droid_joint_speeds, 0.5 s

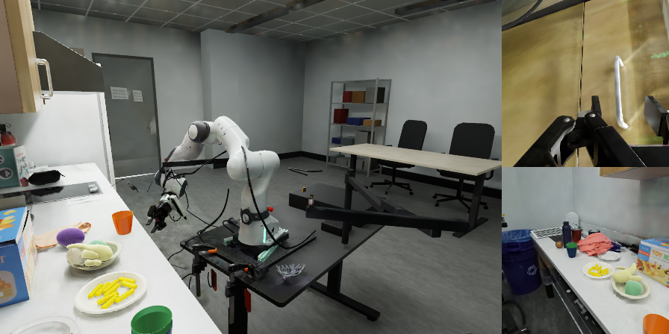R joints -95 56 9 -97 50 99 -47, 246 -470 105, 80 50 -32, 40 -6 91, 48. Camera 869 803 707, -71 -67 -22, -69 73 0

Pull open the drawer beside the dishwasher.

[-0.02, 0.03, 0.02, -0.01, 0.03, -0.01, -0.04, 0.45]
